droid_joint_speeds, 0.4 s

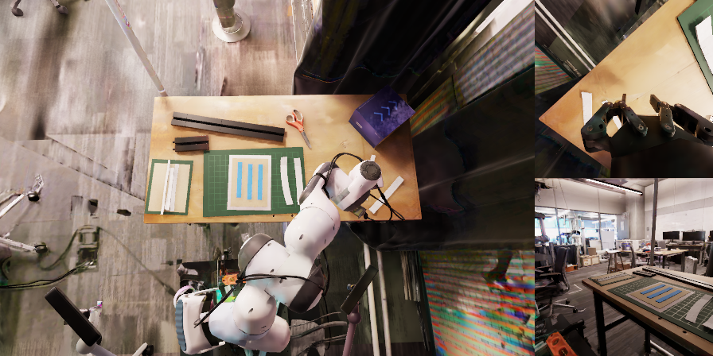R joints -16 23 -26 -115 12 137 -8, 462 -399 58, 2 -1 -100, 64 77 0, 51. Camera 225 -60 1308, 24 -1 -97, -3 -100 0

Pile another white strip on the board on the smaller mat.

[-0.19, 0.21, 0.01, 0.33, 0.09, -0.14, -0.10, 0.42]
